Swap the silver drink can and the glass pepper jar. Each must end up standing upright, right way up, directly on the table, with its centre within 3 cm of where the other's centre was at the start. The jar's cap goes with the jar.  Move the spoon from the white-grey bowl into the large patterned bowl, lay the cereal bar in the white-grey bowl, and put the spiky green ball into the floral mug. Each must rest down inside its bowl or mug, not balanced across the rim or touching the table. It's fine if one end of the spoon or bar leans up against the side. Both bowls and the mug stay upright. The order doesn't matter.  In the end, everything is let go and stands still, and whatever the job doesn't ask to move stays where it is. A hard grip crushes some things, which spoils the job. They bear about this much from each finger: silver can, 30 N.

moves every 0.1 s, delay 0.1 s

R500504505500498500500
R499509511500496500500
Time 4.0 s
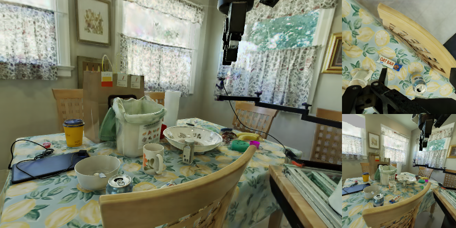C512 R530495359501600499479499402088e647414338

R498522527500490500500
R496533542500484500500
R496547559500478500500
R495556569501474500500
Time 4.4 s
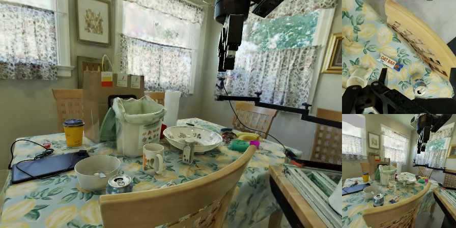C512 R530502367500600498492498400088e644412341

R494562575501472500500
R494564577501471500500
R493564577501470499500
R493563577501469499500
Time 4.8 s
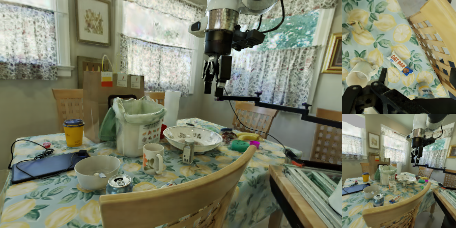C512 R529520389499600498520498402088e632410347

R492563578502469499500
R490562580502469499500
R487561581502469499500
R485562581501468499500
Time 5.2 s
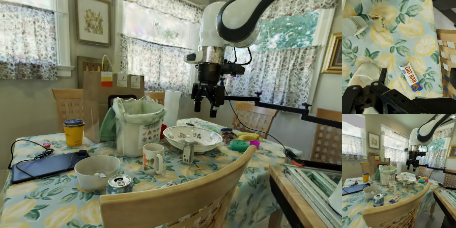C512 R530539410499600499549499413088e613411354

R484563582501465499500
R484565583501462499500
R485563577501469499500
R485559569501477499500
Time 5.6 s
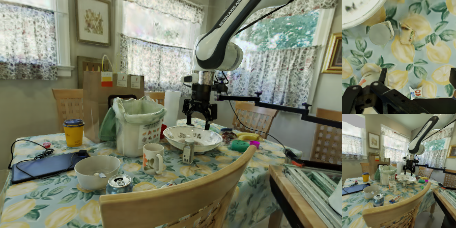C512 R529557431500600499575499434088e592418363

R485547551501486500500
R485535535500492501500
R486519520500496501500
R487507512
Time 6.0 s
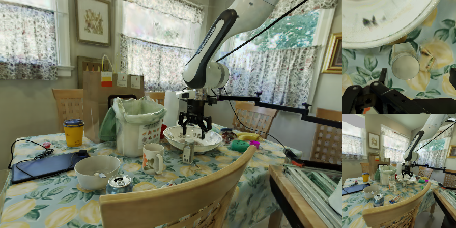C512 R528570443502600500582498443088e579426371

R488499507
R490496505
R492496504
R494497504
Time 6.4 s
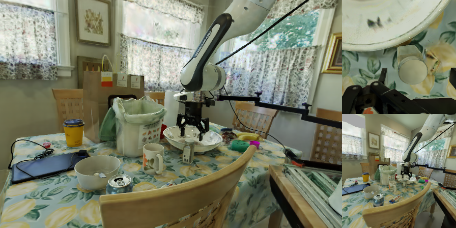C512 R527571444502600500582499443088e578428372

R495498503
R497499502
hold
hold
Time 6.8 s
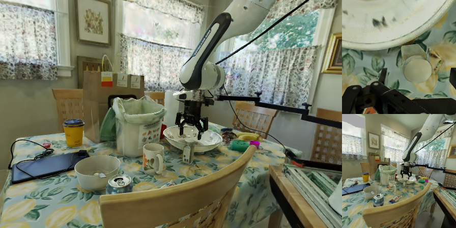C512 R525570445500600500582500443088e578428372

hold
hold
hold
hold
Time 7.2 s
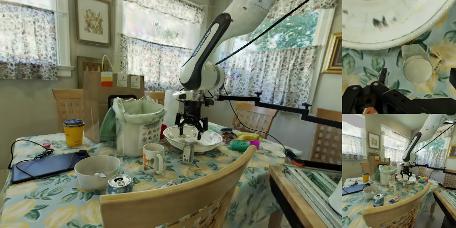C512 R525570445500600500582500443088e578428372

hold
hold
R501506498
R501513497
R501525496
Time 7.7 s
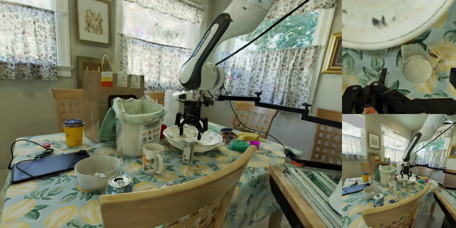C512 R525571444501600499582499443088e577429373

R500535496
R500534499
R500530502
R499518504
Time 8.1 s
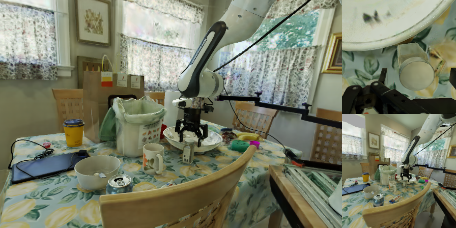C512 R526580442502600498582497443088e574432375

R497508505
R497501505
R497499505
R498499504502500502460
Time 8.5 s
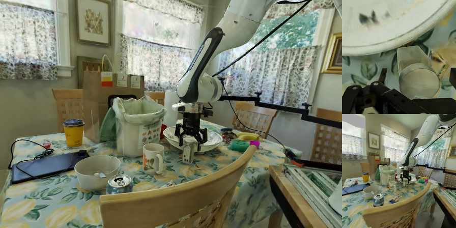C512 R526582442502600498582497443088e572434376

R499499503502500502460
R499500502501500501460
R501500500501500501460
R501500499501500500460
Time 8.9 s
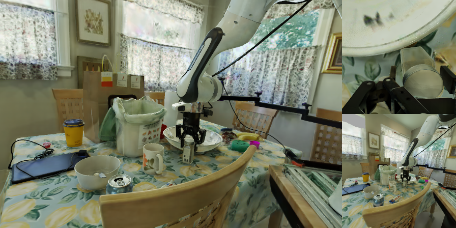C512 R525582443500600499582499443055e572434376

R501500499500500500460
R502500498500500500460
R502501498500500500460
R502501498500500500460
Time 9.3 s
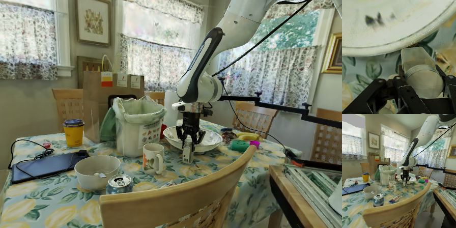C512 R525582444500600500582500443044e573434376

R502501498500500500460
R502501498
R502501498
R502501498
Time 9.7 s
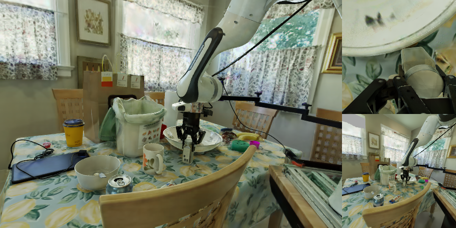C512 R525582444500600500582500443044e573434376

R502501498
R502495498
R502489497
R501478486
R500467476
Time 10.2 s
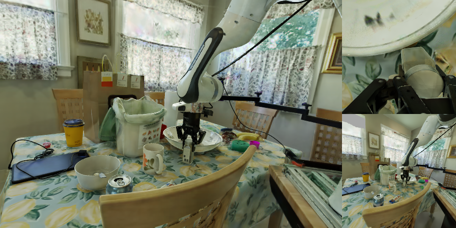C512 R526582443500600500582500443044e573433375

R496464456
R494464438
R495472424
R496481417
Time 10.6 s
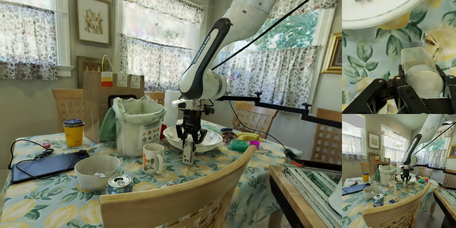C512 R523576428500600498583499444044e576428369

R498490425
R498495435
R499499457
R498502475
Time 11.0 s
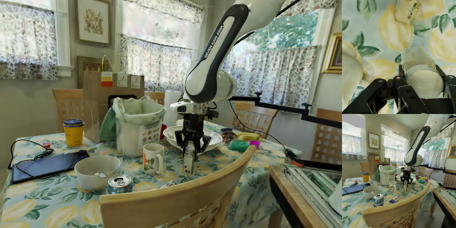C512 R523578406501600498583498444044e579424361

R498503491
R496504500
R494505504
R492506505
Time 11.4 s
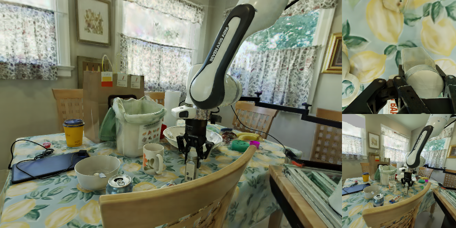C512 R524580402501600499583499445044e578424360

R492505505
R491503505
R490500506
R490498506
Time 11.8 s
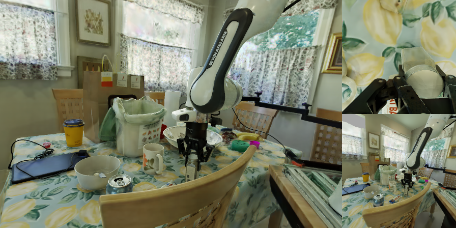C512 R524582402501600499583499444044e577425361

R490498506
R490498506
R490498506
R490498505
R492498504
R494499502
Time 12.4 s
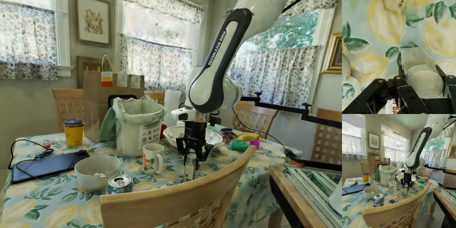C512 R522581403500600500583500444044e577425361

R498500501
hold
hold
R502500498
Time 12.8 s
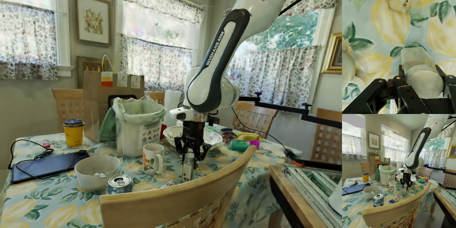C512 R522582404500600500582501443044e576425361

R501499498
R501499499
hold
hold
hold
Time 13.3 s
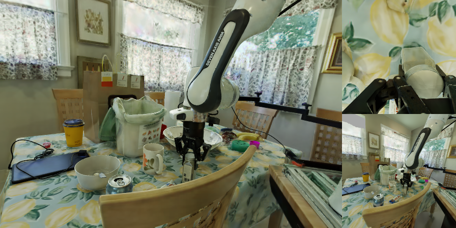C512 R522582404500600500582500443044e576425361

R500499500500499500528
R500499500500499500528
R500499500500499500528
R501499500500499500521
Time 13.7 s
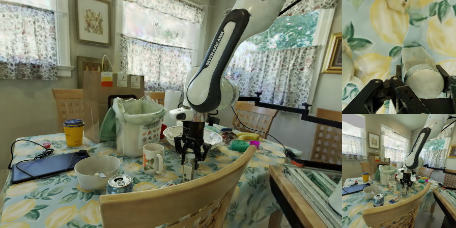C512 R522582404500600500582500443060e576425361

R502499499500499500512
R502499499
R502499499
R502499499
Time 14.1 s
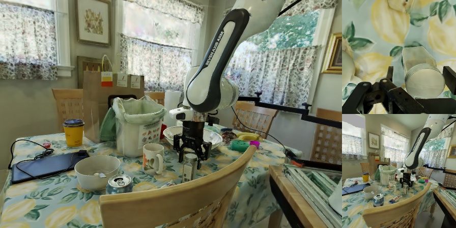C512 R521582404500600500583500444072e576425361

R502499499
R502499499
R502499500
R502499500
R502499499
R502492499
R501485498
R495466493
R491450489
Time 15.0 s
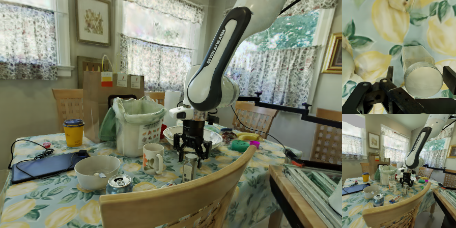C512 R521579403500600499584500445072e579423360

R475441472500498500500
R462439456500493500500
R447453440501487500516
R438469433501482500516
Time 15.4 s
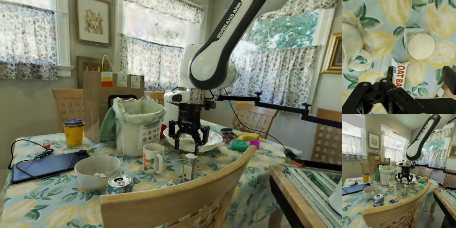C512 R513562394500600499588499452074e587418355

R432489431501481500514
R429504431501481499500
R427514434501479499500
R424521435501478498500
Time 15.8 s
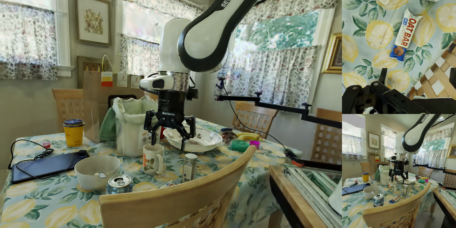C512 R495556372499600499596501473088e585418349

R427525441501480498500
R431527447501484498500
R445528462501490499500
R457527474501495499500
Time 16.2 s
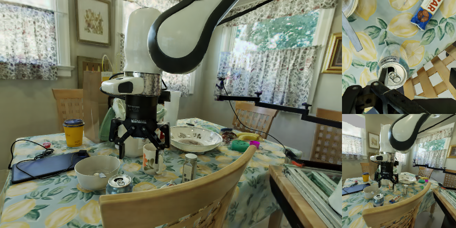C512 R478559355499600499600501490088e575424346

R472523486
R481518493
R487513496
R489510496
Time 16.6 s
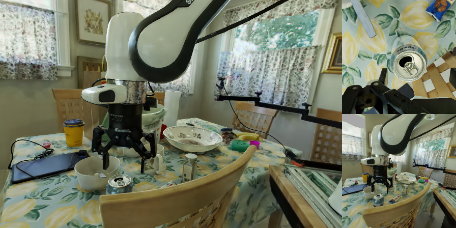C512 R473562353499600499600501493088e570428345

R490509496
R491510496
R492510496
R494509497
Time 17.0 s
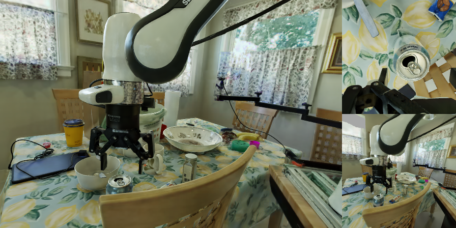C512 R472563352500600499600500493088e568429345

R496505499
R498501501
R500498502
R501497501
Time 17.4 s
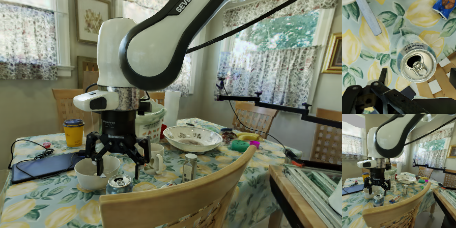C512 R470565352500600500600500492088e566431344

R502497500
R503498499
R503498499
R503498499
R503498499
R503498500
R503498500
R503505501
R503512502
R503526503
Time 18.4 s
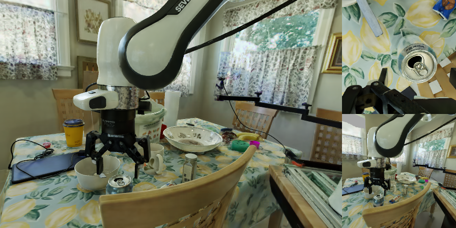C512 R471565352500600500600500492088e566431344

R502539503
R499541503
R496539503
R494528502
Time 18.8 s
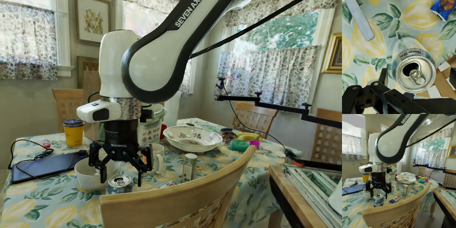C512 R473573352502600501600498492088e564433344

R493518501
R492510501
R491506501
R491506500499500502478
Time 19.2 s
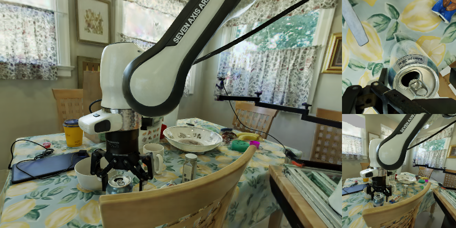C512 R473576353502600501600498492088e562435344

R491506500499500502478
R492506500499500502481
R494506500499500501492
R496506499
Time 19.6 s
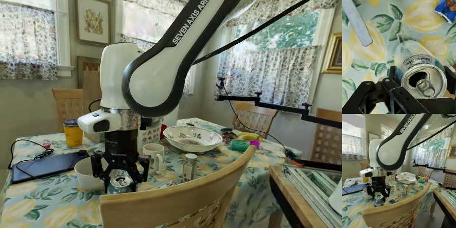C512 R472576353501600501600499492066e561436345

R497506499
R498505499
R499505499
R500504500
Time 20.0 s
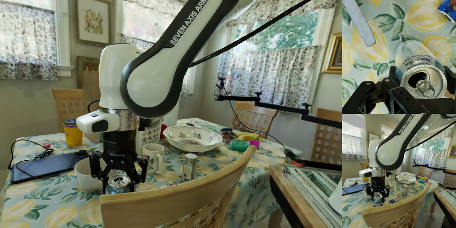C512 R471577353500600500600500492067e561436345

R501504500
R501504500
R501498500
R501491500
R501476500
R502461500
R503456500
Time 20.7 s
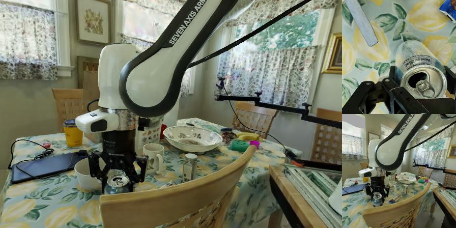C512 R469576353499600500600501491067e562436345

R507454499
R510462500
R512472500
R513481501
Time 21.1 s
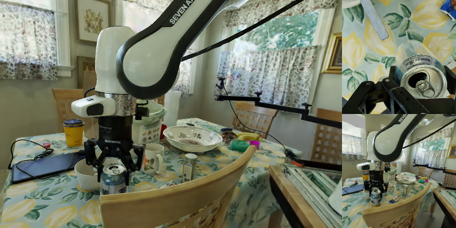C512 R468568353498600500600502492067e564433345

R514485501
R514486501
R512487501
R510489501
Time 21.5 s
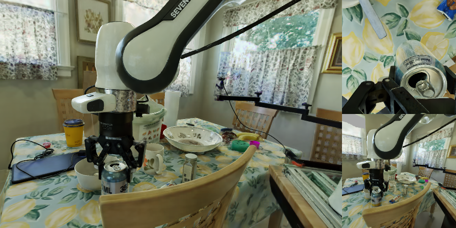C512 R469566352500600499600500491067e565432345

R508493501
R505497502
R502501502
R500503501
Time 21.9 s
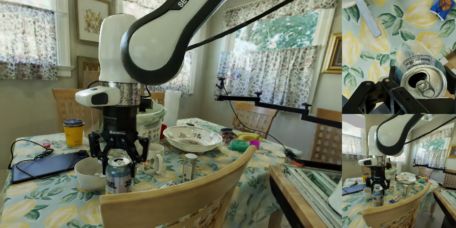C512 R472563352501600500600499492067e568430345

R498503501
R497502501
R496502501
R496502501
R496502501
R496502500
R496502500
R496502500
R498496503
R500491506
R509482521
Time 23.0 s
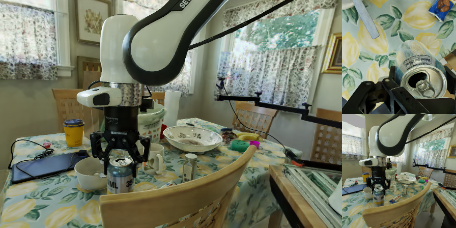C512 R472564353501600500600499492067e568429346

R519474535
R533469554499502500500
R547466567499503499500
R558467574499503499500
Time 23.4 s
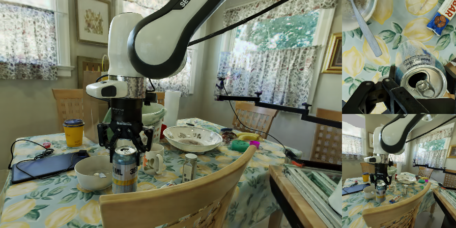C512 R475558367499600501599501488067e572426349

R562469574498503499500
R563472571
R562474569498502499500
R560475567498502499500
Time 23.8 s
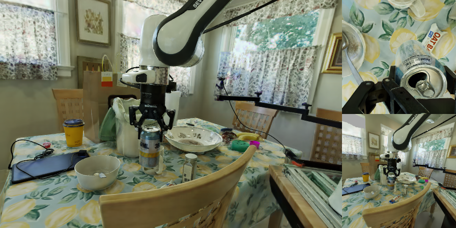C512 R490551393500600502599501483067e582421355

R559476566498502499500
R557478566497501499500
R556480567497501500500
R555491567497502500500
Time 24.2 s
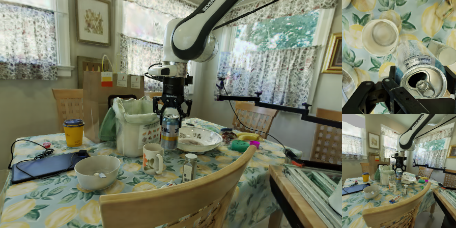C512 R506546417500600502598500479067e589418360

R553501566497503500500
R546525557497502500500
R539545549497501500500
R524565534497500501500
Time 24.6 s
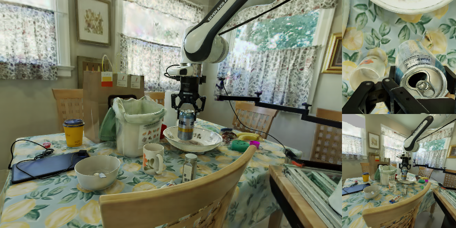C512 R522548438501600502597500474067e590419366

R513577522
R503570510
R496558503
R492539500498498502500
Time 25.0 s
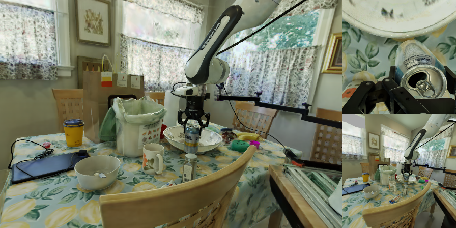C512 R528569444502600501596498474067e582425373

R490525500498498502500
R491514501498499503500
R492509501498499503500
R493506500498499503500
